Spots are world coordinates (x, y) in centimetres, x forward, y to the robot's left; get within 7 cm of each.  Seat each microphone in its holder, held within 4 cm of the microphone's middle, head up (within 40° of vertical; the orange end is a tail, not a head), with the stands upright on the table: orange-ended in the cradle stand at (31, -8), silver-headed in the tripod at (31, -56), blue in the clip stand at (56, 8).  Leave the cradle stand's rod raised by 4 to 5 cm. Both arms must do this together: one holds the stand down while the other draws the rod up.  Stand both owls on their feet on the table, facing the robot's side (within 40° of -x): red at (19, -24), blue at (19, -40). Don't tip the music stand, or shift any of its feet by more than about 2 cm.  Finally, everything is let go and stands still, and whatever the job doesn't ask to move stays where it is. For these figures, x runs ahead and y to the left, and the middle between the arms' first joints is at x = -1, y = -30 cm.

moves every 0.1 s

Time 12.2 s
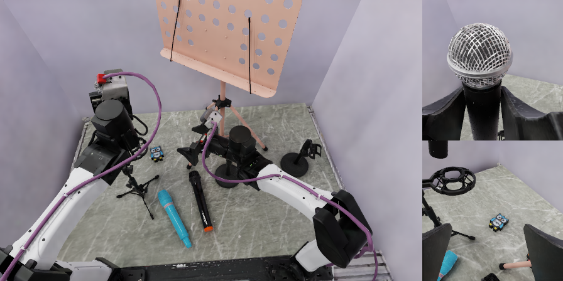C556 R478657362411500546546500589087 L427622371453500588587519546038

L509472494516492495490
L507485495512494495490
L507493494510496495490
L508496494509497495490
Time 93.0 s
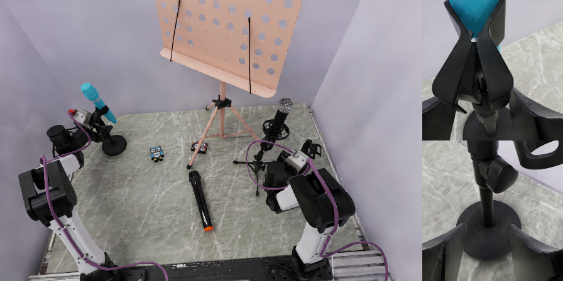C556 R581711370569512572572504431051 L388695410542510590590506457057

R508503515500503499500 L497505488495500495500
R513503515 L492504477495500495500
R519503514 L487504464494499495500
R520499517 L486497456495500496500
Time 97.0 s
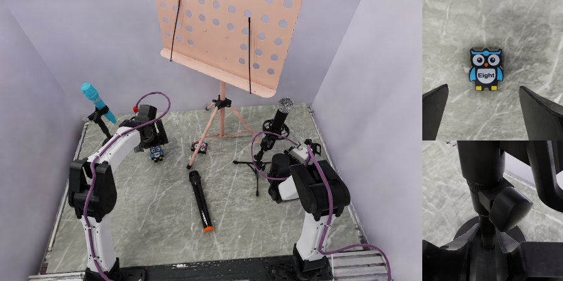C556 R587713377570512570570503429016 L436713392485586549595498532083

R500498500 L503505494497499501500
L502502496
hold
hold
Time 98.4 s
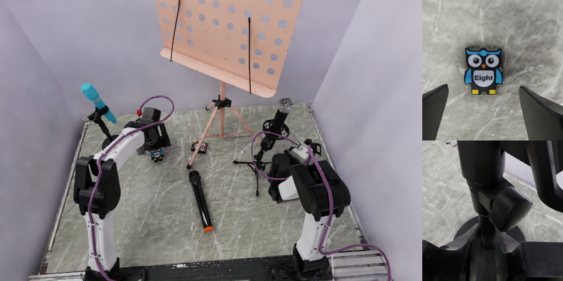C556 R587713377570512570570503429016 L437720392484588545595501532083

L496522515
L495515515
L495510514503501499500
L496507513503501499500
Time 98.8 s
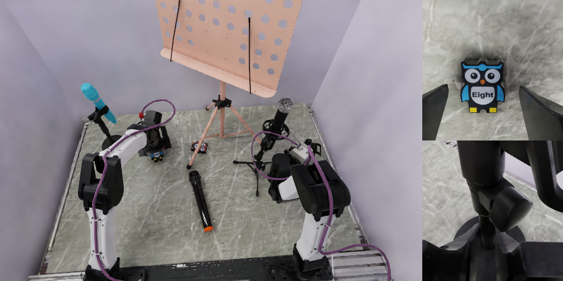C556 R587713377571512570570503429016 L436726394484588545595502532083

L497506512502501499500
L498505511
L497506511
L496507509
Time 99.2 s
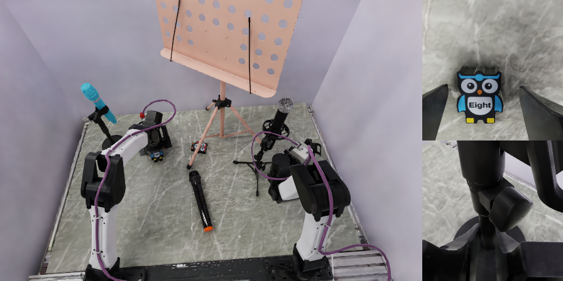C556 R587713377571512570570503429016 L436728396483587546595501532083

L496505508
L496502506
L497499506
L498498505502502498485
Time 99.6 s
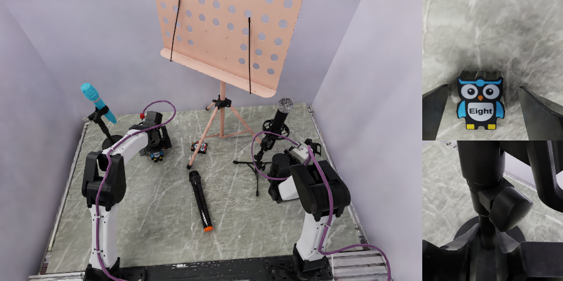C556 R587713377571512570570503429016 L435730397483588545595502532082

L498498505502502498485
L498498504502501498488
L498499503
hold
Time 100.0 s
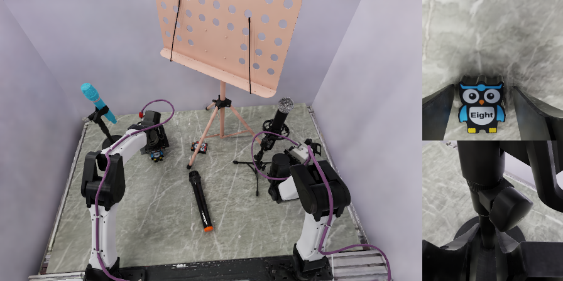C556 R587713377571512570570503429016 L435729399484587547595500531069

hold
L501500498
L500500497499501500460
L500500497499500500460
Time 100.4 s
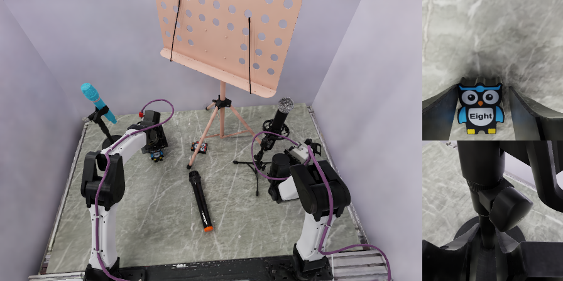C556 R587713377571512570570503429016 L435729399486587548595499531053

L500500497499500501460
L499501497499500501460
L499501497499500501460
L499501497499500501460
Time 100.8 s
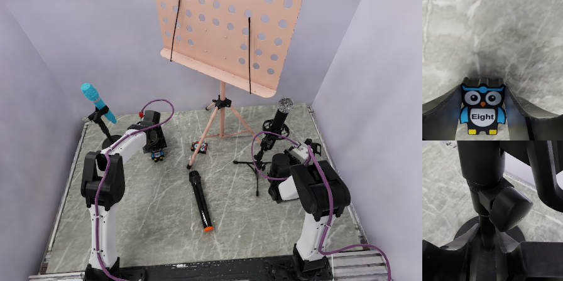C556 R587713377571512570570503429016 L435729399486587548595499530048

L499501497
L499501497
L499501497
L499501497
L500501497
L499501497
L499501498
L500501498
L500501498
L500500498
L500500498
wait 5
L500493504503500499490
L501485510506499499490
L501473512507499499490
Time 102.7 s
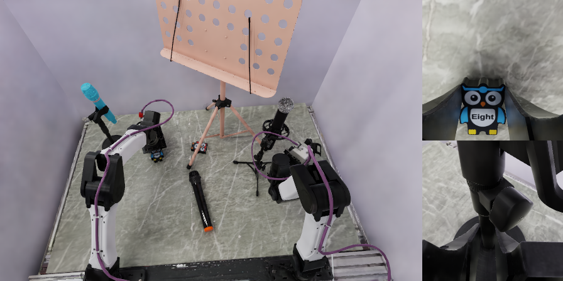C556 R587713377571512570570503429016 L434729398485587547595500531048

L503462515509500498490
L502454514509499498490
L503446516510499498490
L501446505511496497490
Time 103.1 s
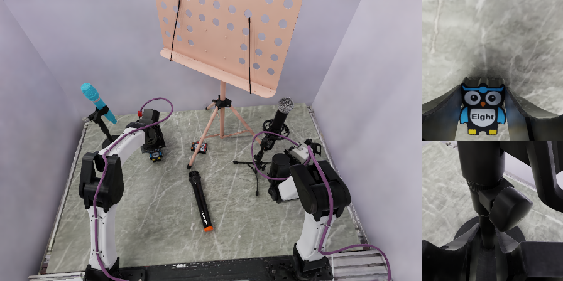C556 R587713377571512570570503429016 L434724397484587546595501531048

L498451491510492497490
L494463476509489497490
L492475469508487497490
L493485468508486497490
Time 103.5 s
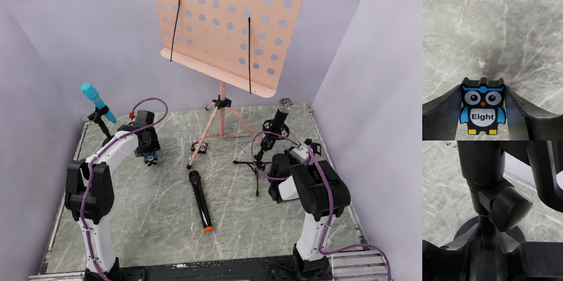C556 R587713377571512570570503429016 L430717385479587544592502538048

L498488484509489496490
L500488488511488496490
L499487489513488495490
L497490480512486496490
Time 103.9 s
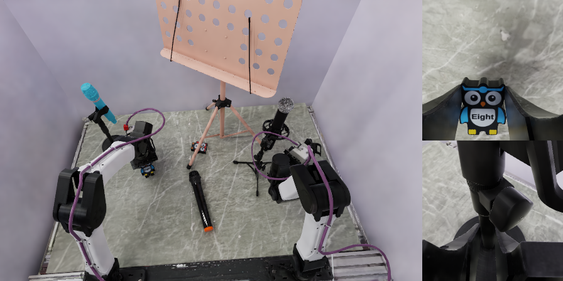C556 R587713377571512570570503429016 L428719372475588541588503547048

L499487489512489496490
L500489492512489496490
L499495491511489496490
L498502484509489497490
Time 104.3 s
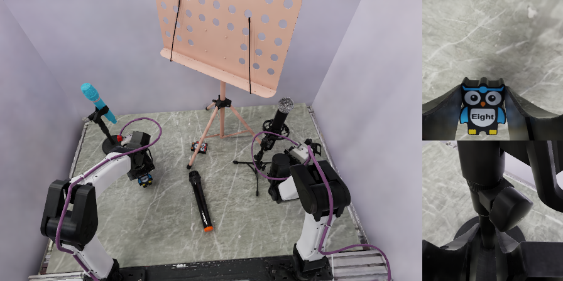C556 R587713377571512570570503429016 L426720362472588539584503554048

L500498494509492497490
L503500504510494497490
L504503512510495497490
L504507510508495497490
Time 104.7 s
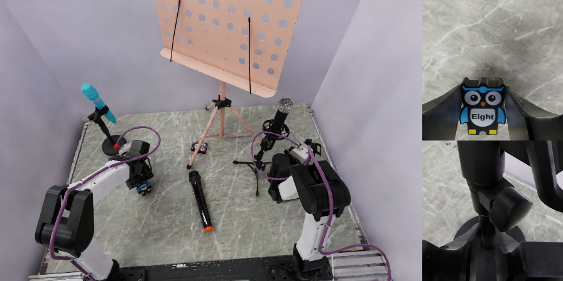C556 R587713377571512570570503429016 L425723356470588537582504558048

L504505511508496497490
L505504514508497497490
L506504515508497498490
L506504516507498498490
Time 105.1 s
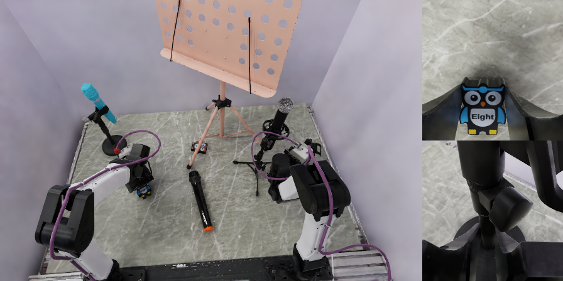C556 R587713377571512570570503429016 L425725354470588536581503559048

L506506516507498498490
L505508514506498498490
L504511513505498498490
L505510513505498498490
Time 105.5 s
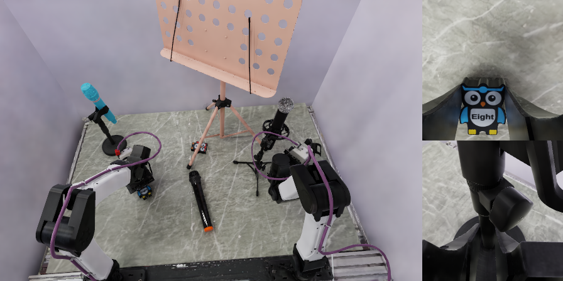C556 R587713377571512570570503429016 L425727354470588536581503559048

L505506514505498498490
L505503515506498498490
L505501515506498498490
L505501515506498498490
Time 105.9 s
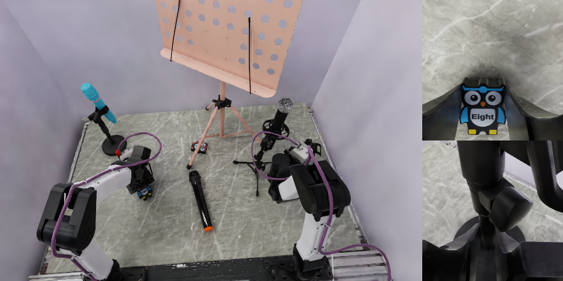C556 R587713377571512570570503429016 L425728354470588536581503559048

L505501515506498498490
L505501514505498498490
L504500511504499499490
L503498508503499499490
